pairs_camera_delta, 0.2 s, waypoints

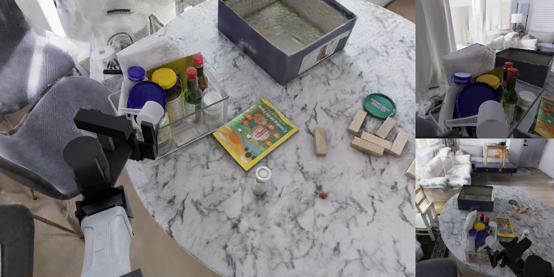R -145 -30 743, 28 -77 58, 96 23 -15, 74. Camera 769, 0 -53 -85

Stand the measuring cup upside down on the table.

position x=+12 y=-10 z=+11 rotation rx=-0.1 ry=+0.0 rz=+0.2
